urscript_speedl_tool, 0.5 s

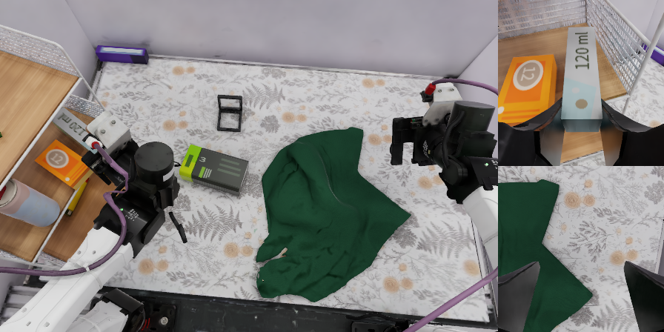R 384 652 327, 6 70 71, 99 -15 5, 92. L -283 575 278, -80 4 60, 60 4 80, 35. Camera 854, 2 92 39, 100 -2 0

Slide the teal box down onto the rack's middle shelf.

speedl(in_tool([0.000, 0.000, 0.000, 0.00, 0.00, 0.00]), a=5) # right
rq_move(1) # right
speedl(in_tool([-0.008, 0.014, 0.044, 0.10, 0.00, 0.00]), a=5) # left
rq_move(255) # left
